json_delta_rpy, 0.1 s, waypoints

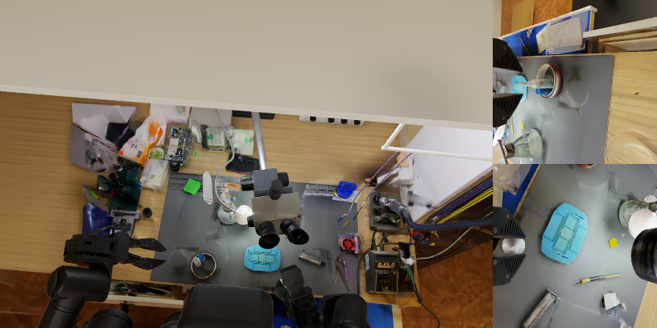R 219 -154 87, 44 21 -87, 42 -91 0, 20. L 257 225 152, 8 -69 -72, 99 11 0, 28. Camera 47 -31 1275, 43 2 -90, 9 -100 2

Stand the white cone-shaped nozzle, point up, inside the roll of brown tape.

{"right": {"position": {"x": 2.2, "y": 90.5, "z": 0.0}, "rotation": {"roll": 0.1, "pitch": -1.2, "yaw": 11.8}, "grip": 0.00}, "left": {"position": {"x": 0.7, "y": -0.7, "z": 0.7}, "rotation": {"roll": -0.4, "pitch": -0.1, "yaw": -0.4}}}
